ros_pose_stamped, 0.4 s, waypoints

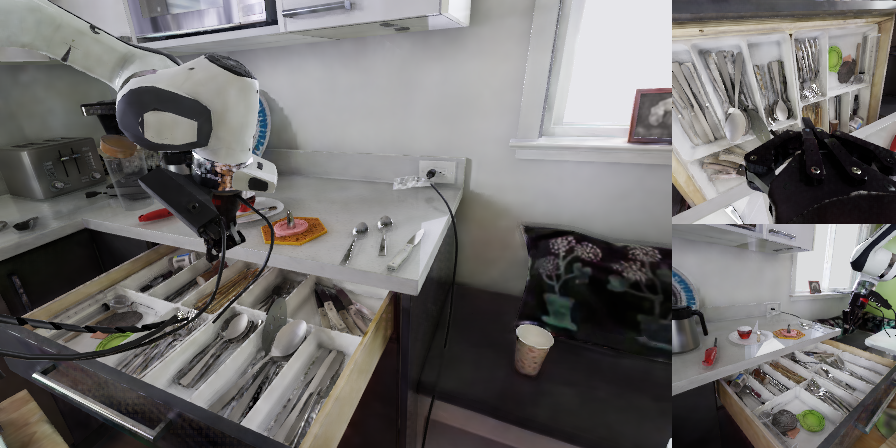R 428 -50 96, -2 38 -92, -1 92 38, 1. Camera 99 -603 399, 72 57 -39, 60 -80 -6
pose: {position: {x: 0.4284, y: -0.0504, z: 0.0959}, orientation: {x: 0.005, y: -0.981, z: -0.194, w: 0.011}}
gripper: {position: 0.0006}

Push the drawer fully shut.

pose: {position: {x: 0.3324, y: -0.1509, z: 0.0751}, orientation: {x: 0.054, y: -0.981, z: -0.186, w: -0.016}}
gripper: {position: 0.0002}
